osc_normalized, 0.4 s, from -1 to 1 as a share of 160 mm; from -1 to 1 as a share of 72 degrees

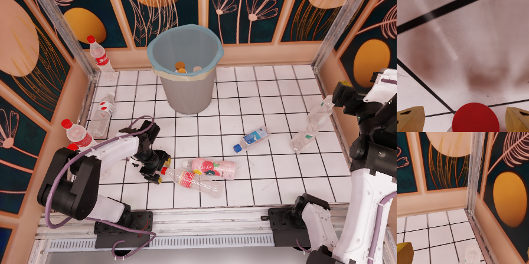R 281 -412 380, 94 -28 -18, -27 -96 7, 82. L 178 174 30, -15 -31 -94, 92 -39 -2, 59. Camera -107 26 855, 49 1 -87, -2 -100 -2

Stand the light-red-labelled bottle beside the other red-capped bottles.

[0.000, 0.000, 0.000, 0.000, 0.000, 0.000, -0.68, -0.001, -0.004, -0.003, -0.002, 0.001, -0.002, -0.04]
